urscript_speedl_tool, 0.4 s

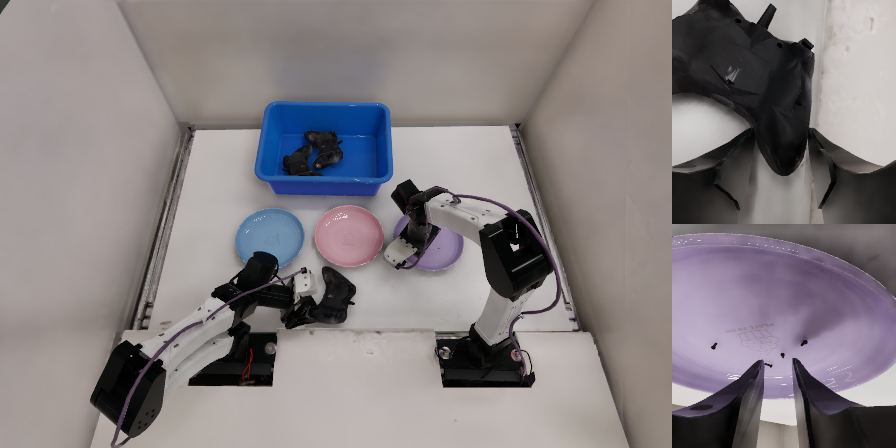R 237 933 481, 10 99 6, -76 3 65, 22. L -68 930 267, 88 48 -2, 10 -21 -97, 46. Camera 967, -1 87 49, 100 1 0

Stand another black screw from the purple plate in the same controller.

speedl(in_tool([0.000, -0.001, 0.001, 0.01, 0.01, 0.01]), a=5) # right
rq_move(194) # right
speedl(in_tool([0.000, 0.000, 0.000, 0.00, 0.00, 0.00]), a=5) # left
rq_move(139) # left
